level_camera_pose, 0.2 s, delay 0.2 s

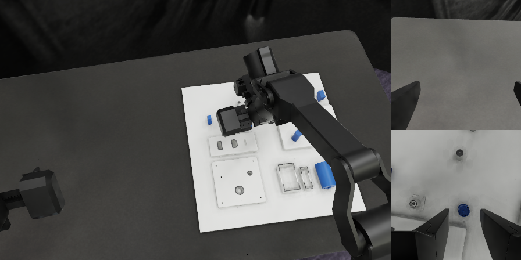R 130 704 357, -8 96 28, 96 0 29, 29. L -296 483 140, -18 67 72, 97 2 23, 86. Camera 757, -1 91 42, 100 1 0
R533676339492596528596500529029 L426621285482567572597502523086

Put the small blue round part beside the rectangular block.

R533681339492595529596500529027
